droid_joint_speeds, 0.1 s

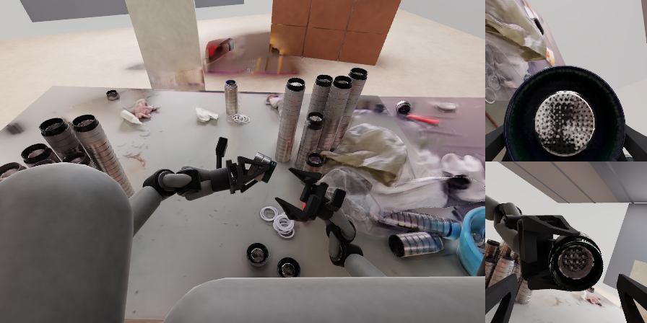R joints 11 17 -14 -74 37 -64 -77, 444 -50 289, 29 84 46, 82 -46 33, 85. L joints -4 39 -21 -102 78 42 -42, 476 11 306, 22 -97 3, -40 -6 91, 68. Torso joints 720. Base. Camera 64 62 771, 69 0 -72, 0 -100 0

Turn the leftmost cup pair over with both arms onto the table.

[0.00, 0.00, 0.00, 0.00, 0.00, 0.00, 0.00, 0.05, -0.01, -0.01, 0.01, 0.02, -0.04, -0.01, -0.03, 0.44, 0.000, 0.000, 0.000, 0.00]
